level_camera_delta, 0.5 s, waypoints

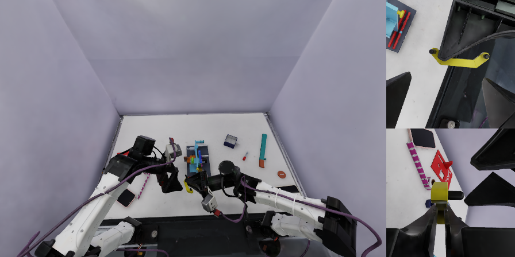R -22 651 216, -96 24 -16, -28 -88 39, 11. L -65 612 222, 83 56 5, 33 -40 -86, 93. Camera 878, 0 79 62, 100 0 0

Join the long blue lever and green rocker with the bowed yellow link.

R500500500500500500489 L514505486492505496501
